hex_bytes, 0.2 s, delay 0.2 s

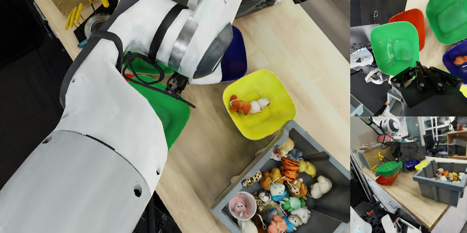R 5 666 189, -22 94 -28, 55 35 76, 2. Camera 863, 0 98 19, 100 0 0

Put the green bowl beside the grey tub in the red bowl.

92D83B84E8087F27B9FFB
